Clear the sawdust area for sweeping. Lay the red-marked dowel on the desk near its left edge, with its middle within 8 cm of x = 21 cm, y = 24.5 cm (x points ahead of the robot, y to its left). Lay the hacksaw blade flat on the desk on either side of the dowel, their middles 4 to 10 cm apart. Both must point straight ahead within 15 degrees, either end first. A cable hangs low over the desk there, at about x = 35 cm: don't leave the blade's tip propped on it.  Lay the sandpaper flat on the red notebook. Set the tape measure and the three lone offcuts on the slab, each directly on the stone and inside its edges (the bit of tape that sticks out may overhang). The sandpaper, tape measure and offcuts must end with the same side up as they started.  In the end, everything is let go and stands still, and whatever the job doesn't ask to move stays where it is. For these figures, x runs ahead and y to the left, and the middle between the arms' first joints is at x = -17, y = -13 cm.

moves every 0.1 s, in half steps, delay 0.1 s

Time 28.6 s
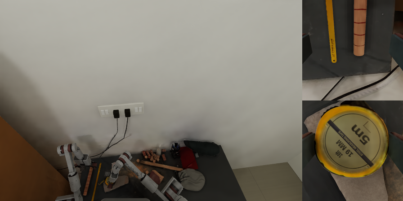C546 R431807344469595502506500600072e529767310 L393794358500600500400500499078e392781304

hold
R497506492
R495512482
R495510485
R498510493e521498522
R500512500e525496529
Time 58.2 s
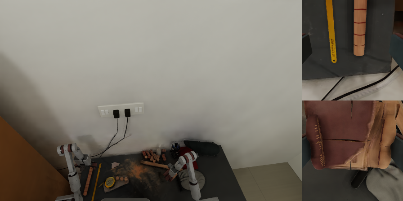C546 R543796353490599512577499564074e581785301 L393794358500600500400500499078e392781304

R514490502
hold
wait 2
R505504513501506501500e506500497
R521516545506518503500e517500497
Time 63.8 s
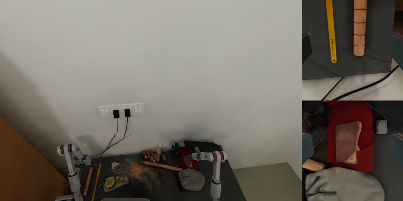C546 R580783384497589545599497513077e603781300 L393794358500600500400500499078e392781304

hold
hold
hold
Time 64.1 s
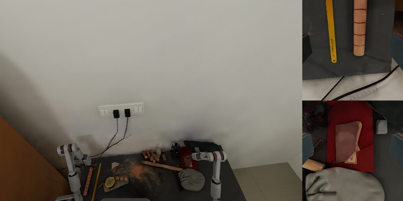C546 R580783384497589545599497513077e603781300 L393794358500600500400500499078e392781304

done
